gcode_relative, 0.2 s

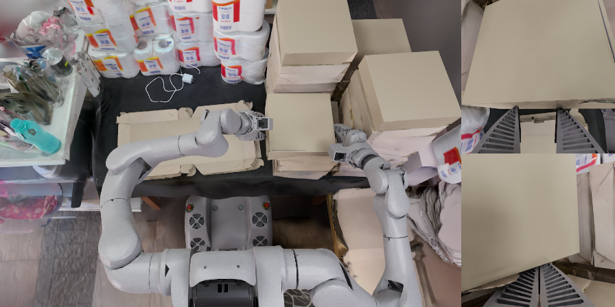R 493 -411 311, 79 15 -59, 60 -3 80, 0. L 499 -147 306, 32 -46 -83, -93 3 -38, 56. Camera -4 -19 1359, 36 0 -93, -3 -100 -1

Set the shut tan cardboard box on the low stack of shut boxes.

T1 G91 G1 X0.5 Y-2.8 Z-0.5 A0.2 B0.1 C-0.1 S0.0
T2 G91 G1 X0.0 Y-3.2 Z-0.9 A0.0 B0.0 C0.0 S56.1
